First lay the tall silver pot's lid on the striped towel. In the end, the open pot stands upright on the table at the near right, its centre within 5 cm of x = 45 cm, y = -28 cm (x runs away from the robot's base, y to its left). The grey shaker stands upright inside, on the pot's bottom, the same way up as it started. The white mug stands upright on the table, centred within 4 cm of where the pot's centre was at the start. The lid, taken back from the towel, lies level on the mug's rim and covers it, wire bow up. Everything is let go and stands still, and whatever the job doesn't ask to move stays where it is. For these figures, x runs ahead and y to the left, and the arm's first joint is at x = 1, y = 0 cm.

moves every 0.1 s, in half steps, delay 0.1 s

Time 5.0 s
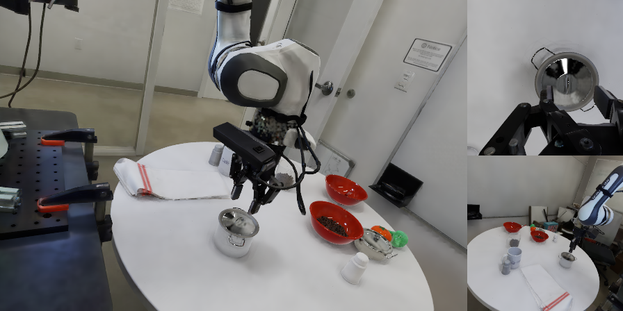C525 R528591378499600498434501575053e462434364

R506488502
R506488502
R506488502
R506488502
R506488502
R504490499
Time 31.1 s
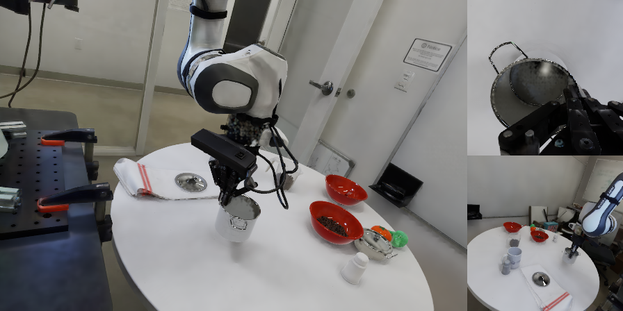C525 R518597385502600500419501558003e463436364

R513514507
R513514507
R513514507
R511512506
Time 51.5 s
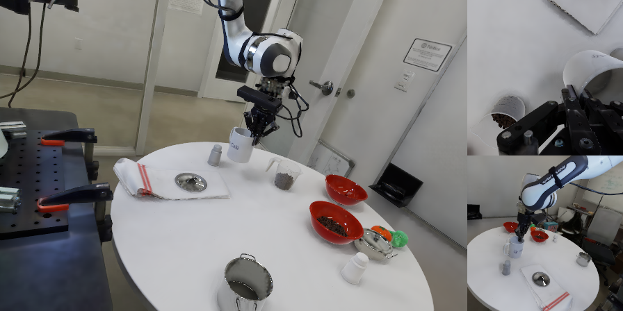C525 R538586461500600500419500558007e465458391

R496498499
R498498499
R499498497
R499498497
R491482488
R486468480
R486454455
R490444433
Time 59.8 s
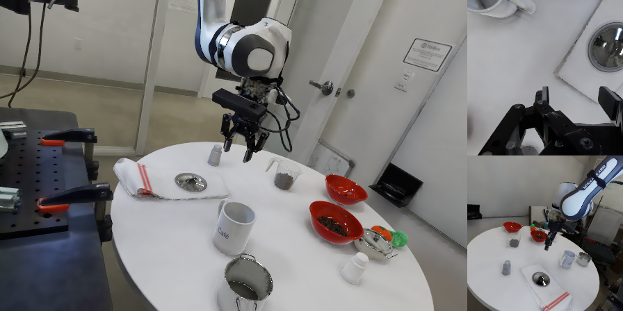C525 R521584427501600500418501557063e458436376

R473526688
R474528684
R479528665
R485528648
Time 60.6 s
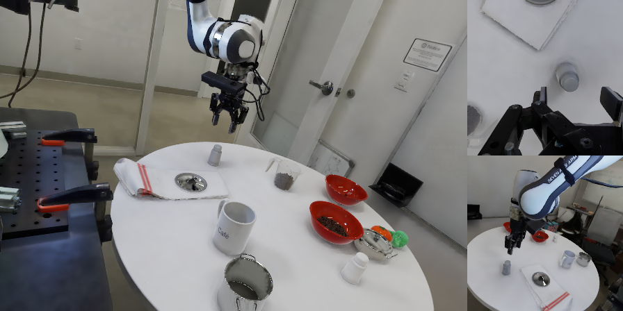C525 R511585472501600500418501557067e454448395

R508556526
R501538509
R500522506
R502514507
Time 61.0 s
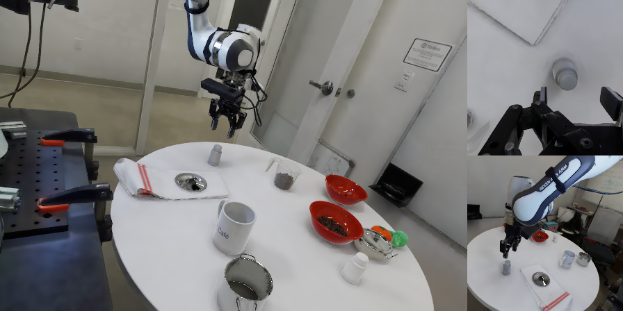C525 R511590475501600500418501558067e456454398

R502512507
R502512507
R502512507
R502512507
R502512507
R502512507
R500512506
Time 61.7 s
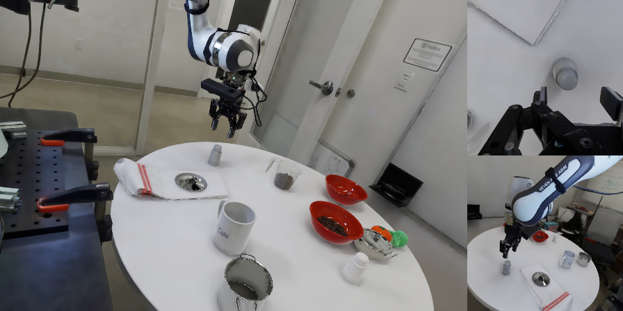C525 R511591475501600500419501558067e456454399

R499508504
hold
hold
hold
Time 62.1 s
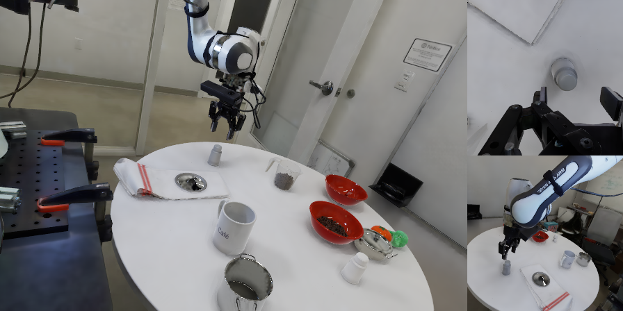C525 R511592476500600500419500558067e456456399

R501496498
R499498497
R499498497
R499498497
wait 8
R505514504
R509530510
R509558510
R511584510
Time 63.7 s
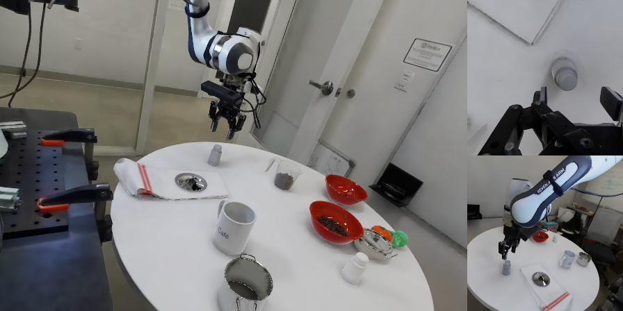C525 R511593476500600500419500558067e457457399

R509586510
R510580512
R509550510
R507524505
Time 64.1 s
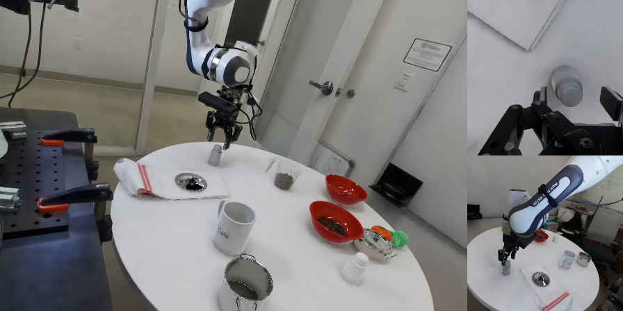C525 R510603475498600498419500558067e458463401

R509508505
R509504505
R509504503
R508504503
R508504503
R508504503
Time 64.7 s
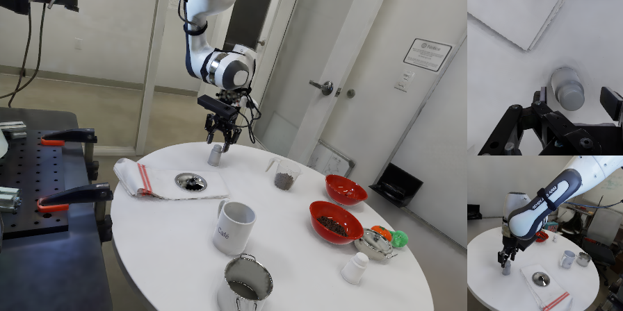C525 R511604475498600499419500558067e459465401

R506504500
R503506499
R501506498
R498504499
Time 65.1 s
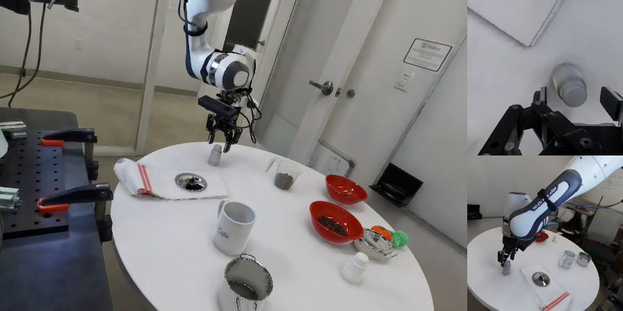C525 R512605476500600500419500558067e459465401

hold
hold
hold
R499500502500500500460
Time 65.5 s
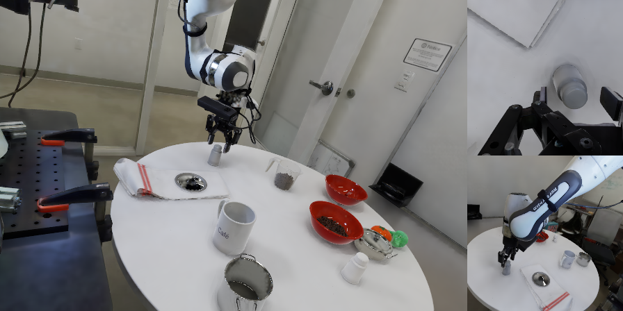C525 R511605475500600500419500558067e459465401

R500500500500500500460
R500500500500500500460
R502500501500500500460
R500500500500500500460
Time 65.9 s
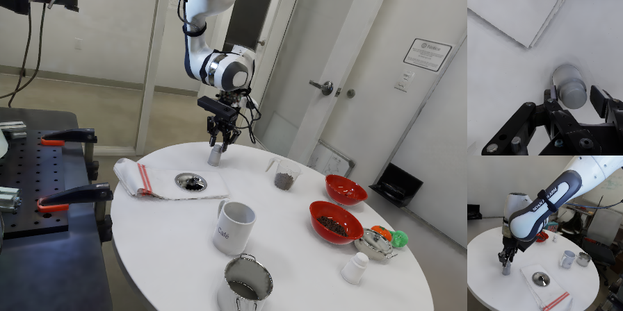C525 R511605475500600500419500558041e459465402

R500500500500500500465
R500500500500500500473
R500500500500500500473
R499500502500500500473
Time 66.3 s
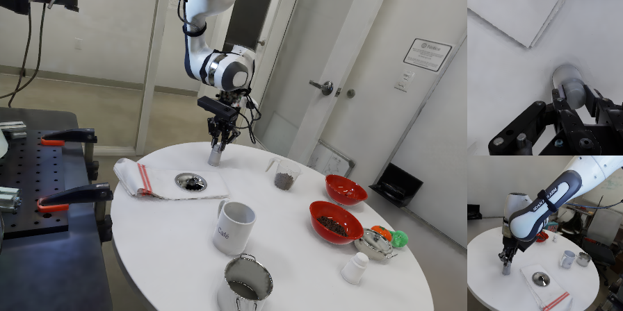C525 R511605475500600500419500558028e458465402

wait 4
R491480488
R482460474
R480434474
R481412476
R486402480
R486402480
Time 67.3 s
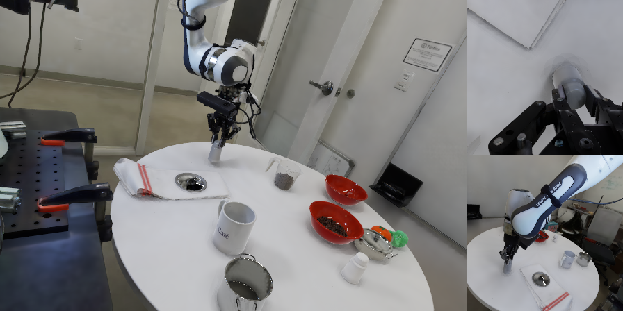C525 R511599475501600501419501558028e457460400

R482422479
R480440478495500507490
R485466484495500507490
R490486492497500508490
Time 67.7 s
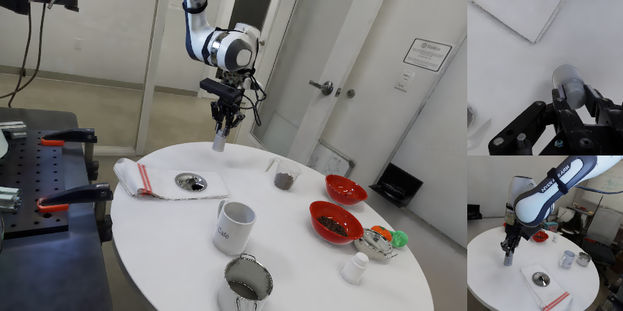C525 R511589475503600501418502558028e455453398

R496502501497500508490
R501510509497500508490
R501510509498500506490
R501508509500500506490
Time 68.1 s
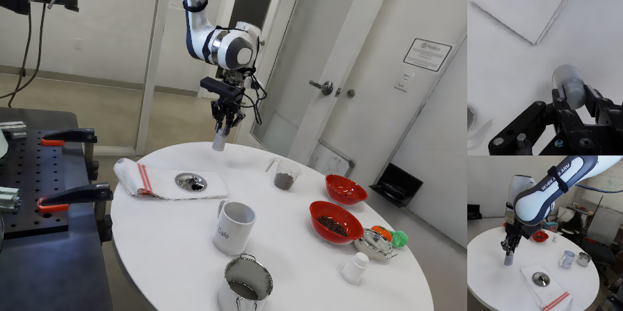C525 R511589474503600500419502558028e455453398

R499504508500500506490
R498500506500500506490
R498498506500500506490
R498498506498500506490
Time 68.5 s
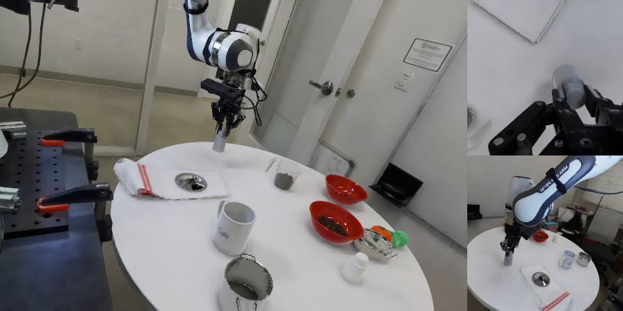C525 R512590475502600500419502558028e456454398

R496498505500500506490
R497500503
hold
hold
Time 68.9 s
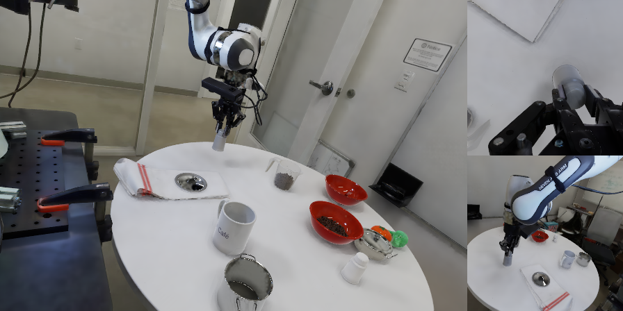C525 R512590476501600500419501558028e456454398

hold
hold
R494482487
R492466474
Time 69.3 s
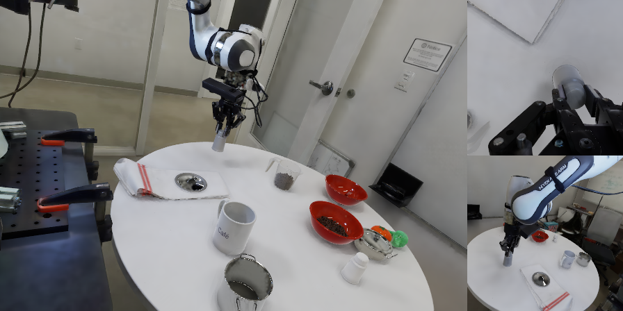C525 R512590475500600500419500559028e457454398

R498436434
R504406395
R509392344
R511390309
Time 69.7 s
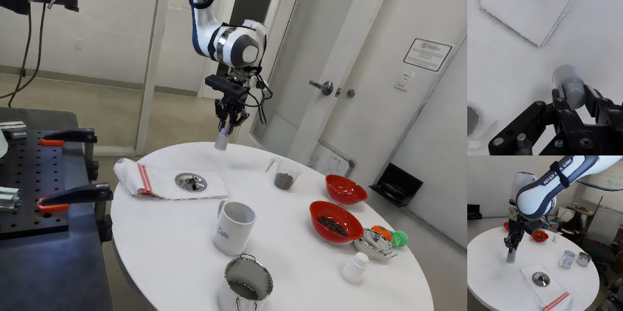C525 R514585470499600500419499558028e457449393

R507412284
R501434277
R499462283
R501482290
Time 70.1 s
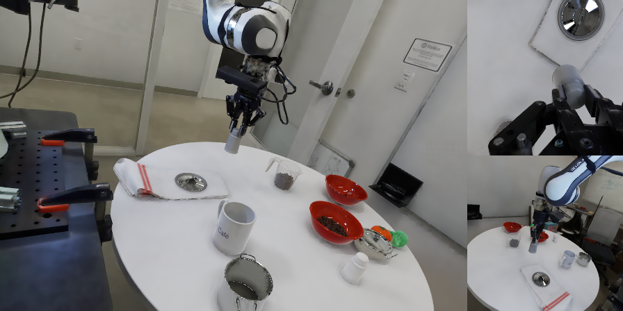C525 R520574441498600499419499558028e455435379

R503490295
R509492297
R511488298502500494490
R513486298502500494490
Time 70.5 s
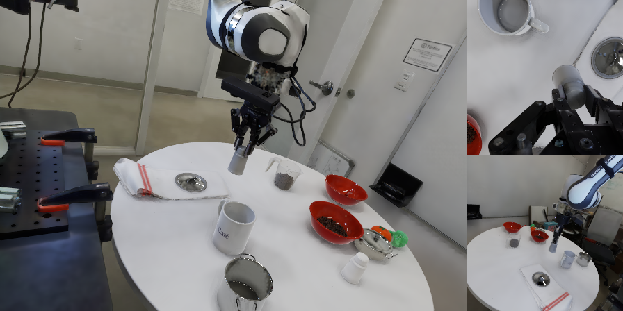C525 R524575411497600499419498558028e455429366

R515482299503500492490
R514482301503498492490
R513482303503498492490
R515482305500500494490
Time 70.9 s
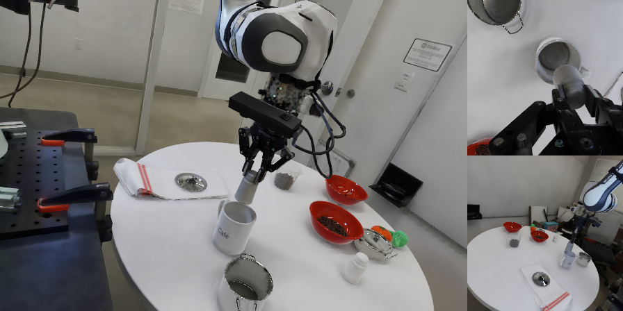C525 R529575380497600500419498558028e455426355

R512484324500500494490
R512484341500500494490
R510510376500498494490
R514536401500498494490
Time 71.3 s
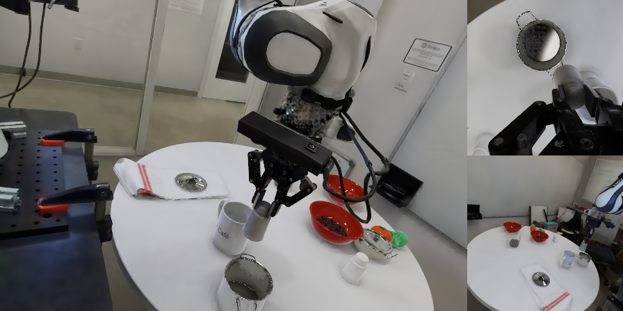C525 R532574353497600500419498558028e455425345

R514580437500500494490
R513622458
R513634477
R512630485
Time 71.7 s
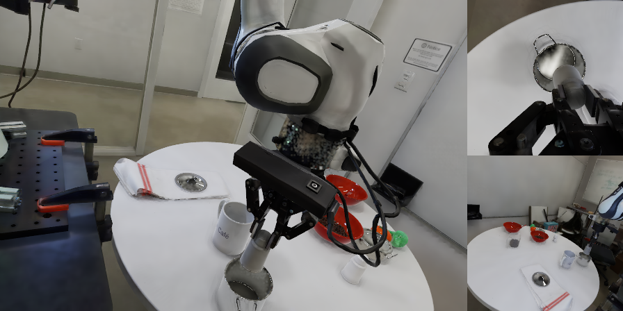C525 R533584343497600500419498558028e460430341

R515602488
R517574489498498493490
R517548489498498493490
R517532489496498492490
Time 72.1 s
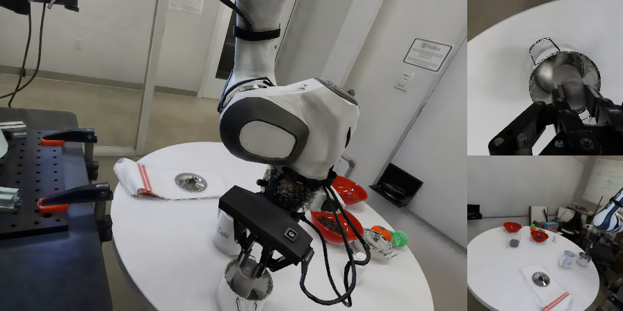C525 R532600343497600501419497559028e470441340

R513522488496498492490
R511520487496498492490
R504512489496498494490
R498506489496498494490
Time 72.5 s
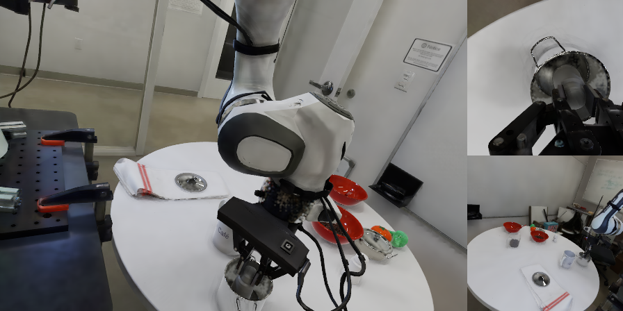C525 R533604342497600502419497559028e473444339

R498502489496498494490
R498502489496498494490
R498502489496498494490
R498502489496498494490
R498502489496498494490
R498502489496498494490
R498502489496498494515
R498502489496498494515
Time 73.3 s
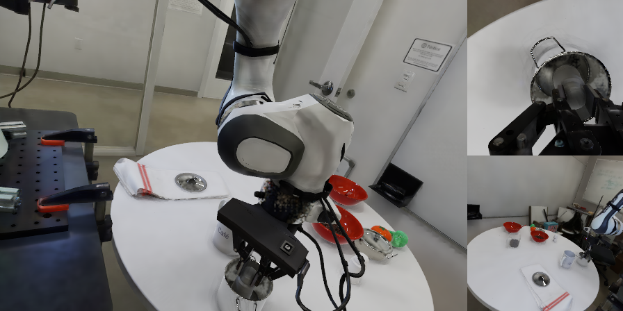C525 R533604342497600502419497559028e473445339

R498502489496498494515
R498502489496498494508
R497500490498498495500
R495496496
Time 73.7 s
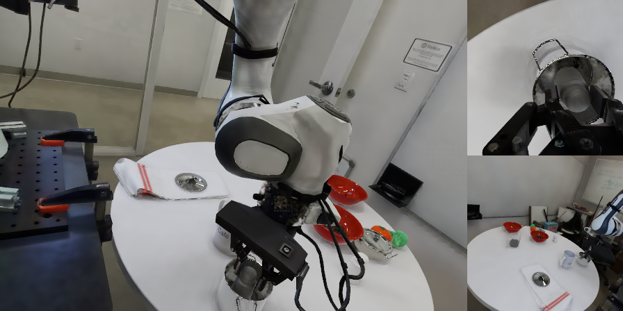C525 R533605341499600501419499559043e473445339

R496494499
R498494499
R500494500
R500492500
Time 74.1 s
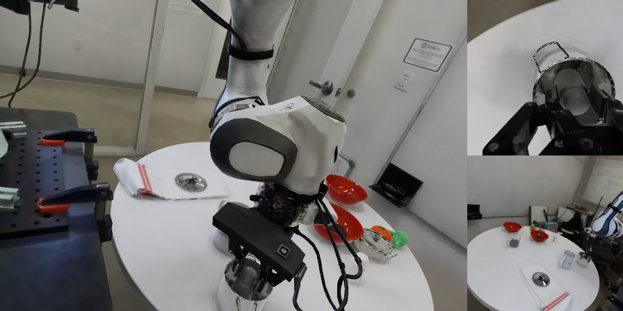C525 R533605341500600500418500558043e473445340

R500492500
R500492500
R499494502
R497496501
R496498501
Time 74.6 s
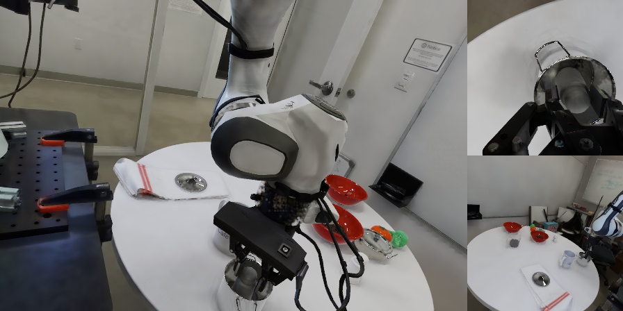C525 R533605341501600500418500558043e473445340

hold
hold
R493486502
R489470500
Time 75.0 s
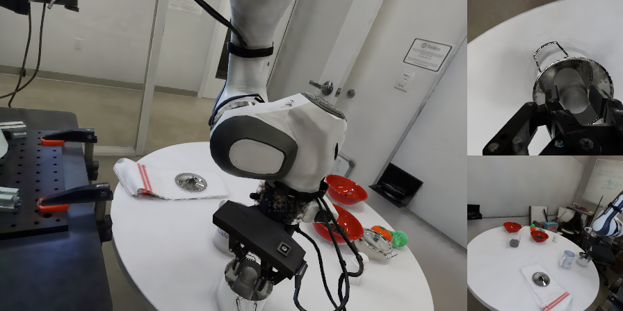C525 R533604341500600500418500558043e472444340

R488440510
R485416518
R470404553499504502500
R458402587499506504500
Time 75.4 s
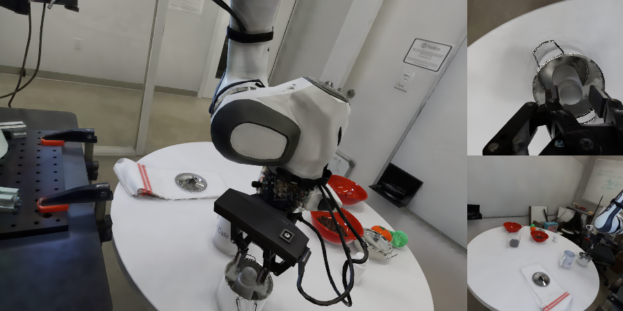C525 R532598342501600500419501558043e469439341

R438424631501508504504
R424444658501510504500
R419470673501512503506
R420490675501514503500
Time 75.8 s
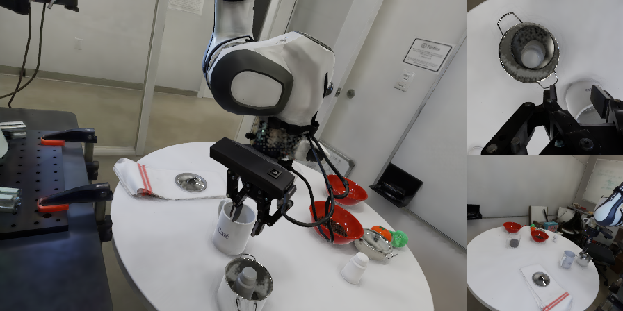C525 R525587360501600500421501561047e460430349

R427500674502516501505
R434504672500516500500
R437504669501516498500
R441504670501516498500
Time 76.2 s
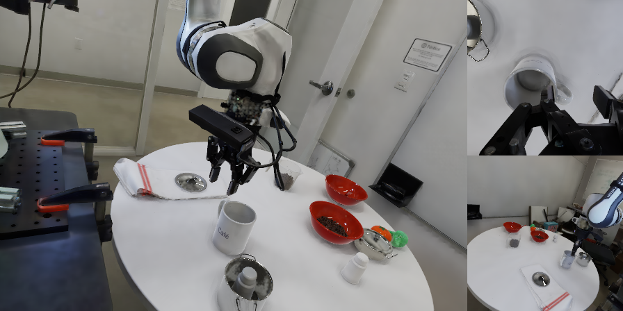C525 R513586388499600499425499566052e455428362

R447514666501516498500
R456524665501516498500
R468552648503516499500
R474578631502514501500
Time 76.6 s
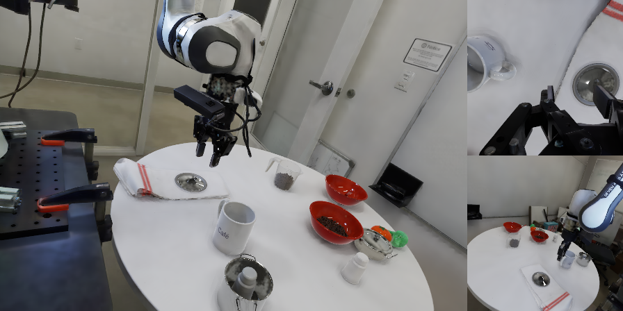C525 R501586413500600500429500570052e450428374

R486600599502512501500
R498612578500510500500
R508602554500510500500
R514584539500508500500
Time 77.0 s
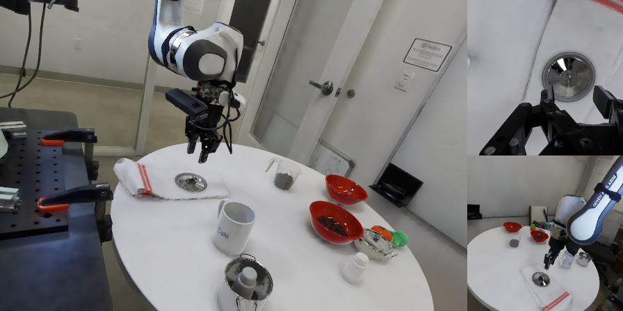C525 R495595428500600499431500573052e451435385

R515554524503506499500
R512528515
R511514510
R509510510
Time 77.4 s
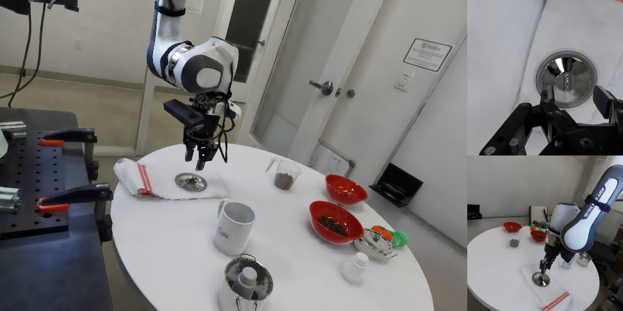C525 R495602430500600499432501574052e454441389

R509510510
R507510509
R507510509
R507510509
R507510509
R506512508
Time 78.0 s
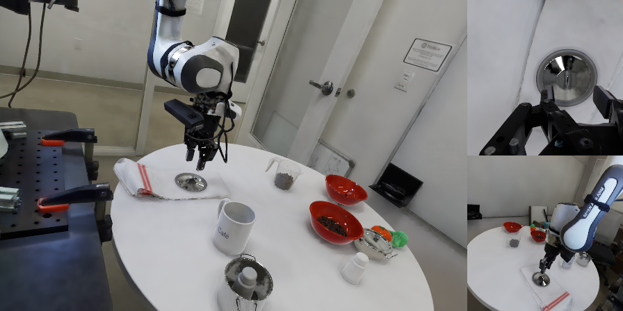C525 R496602430500600500434500575052e454441389

R504512506
R503510503
R504506501
hold
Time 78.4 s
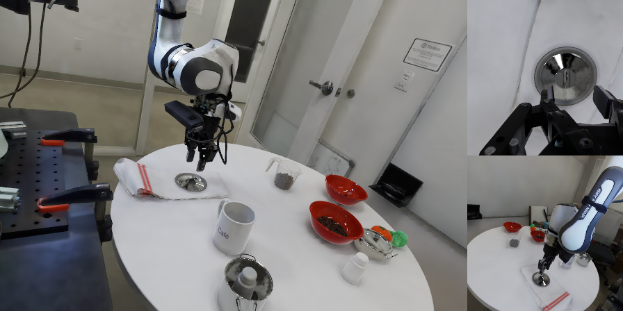C525 R496603431500600500434500575052e454442390

hold
hold
hold
R499498497
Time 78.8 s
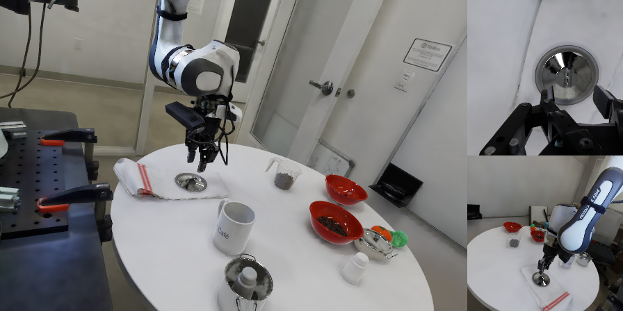C525 R497603431500600500434500575052e454443391

R499498497
R499498497
R499498497
R499498497
R499498497
R497498497
R496498499
R496498499
R496498499
R502512501
R505528504
R505552504
R506576506
R508578507
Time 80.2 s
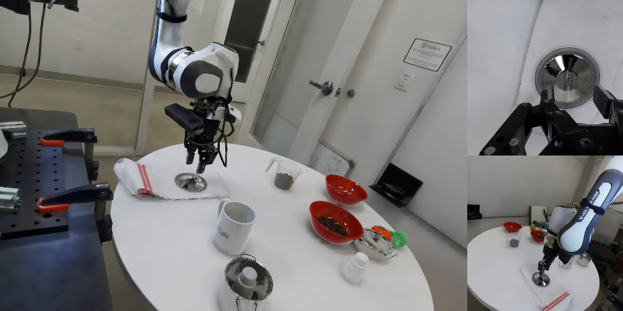C525 R496606431500600500433500575052e455444391

R510574508
R508550507
R507524505
R507510505
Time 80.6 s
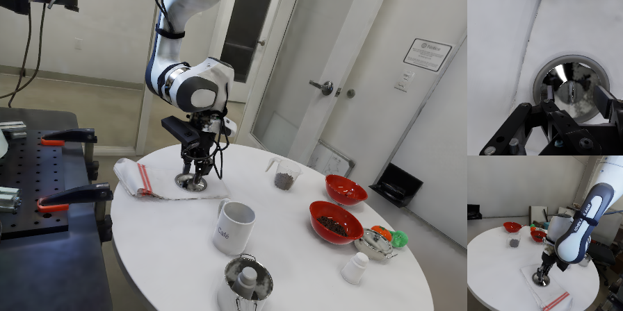C525 R495614430499600499433500575052e458451394

R508504507
R506502506
R506502506
R506502506
R506504506
R505504504
R505504504
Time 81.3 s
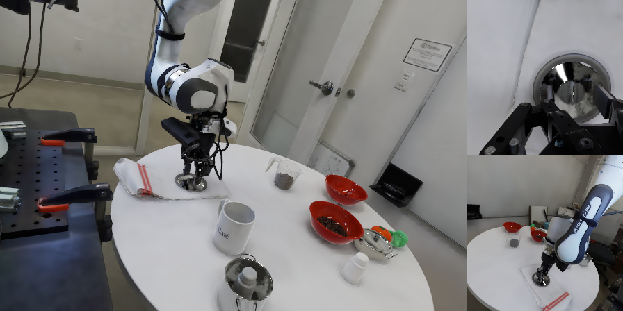C525 R496614431500600500433500575052e458451394

R503504503
R502506501
R500506500
R500504500
